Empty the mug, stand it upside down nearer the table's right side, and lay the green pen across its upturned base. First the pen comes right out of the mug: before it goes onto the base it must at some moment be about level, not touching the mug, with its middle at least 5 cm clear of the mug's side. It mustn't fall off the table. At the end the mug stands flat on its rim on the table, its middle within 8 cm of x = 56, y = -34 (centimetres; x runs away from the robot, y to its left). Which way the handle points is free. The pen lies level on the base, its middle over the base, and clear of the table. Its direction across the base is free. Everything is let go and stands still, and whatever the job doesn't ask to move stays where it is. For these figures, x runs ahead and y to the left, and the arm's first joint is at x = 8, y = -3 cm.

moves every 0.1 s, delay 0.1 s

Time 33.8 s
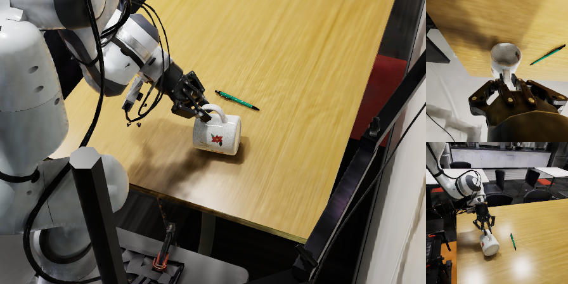C547 R501753506563576485522501597030e438619435

R502497497507501526500
R500498497507501526500
R499500498506500526500
R498501498506500525500
R499502499506500525500
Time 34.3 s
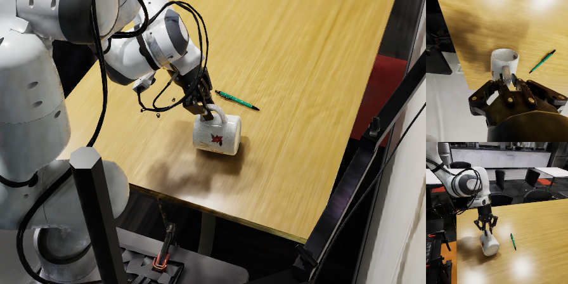C547 R502752505533594492523501597030e444617427

R498503499506500524500
R498503501506500524500
R498502502506500524500
R499501503506500525500
R499501503505500525500
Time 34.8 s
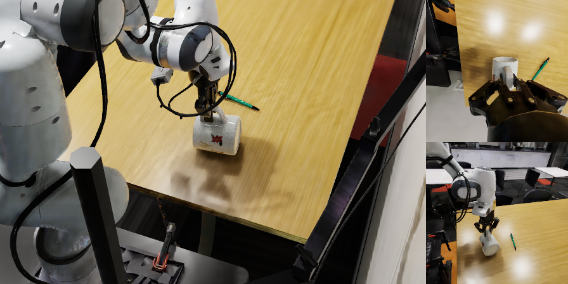C547 R501752504498600502523498597030e448616425

R500501505504500525500
R500503506503500526500
R501506508503500526500
R501508509503500526500
R502511509503500526500
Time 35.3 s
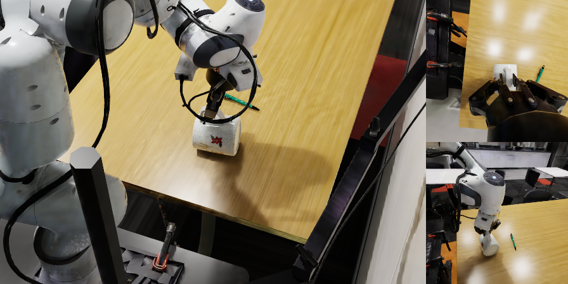C547 R500750503470595510522497597030e452618427

R502513509503500527500
R503514510503500527500
R504516510503500527500
R504515511501500520500
R504515511499500513500
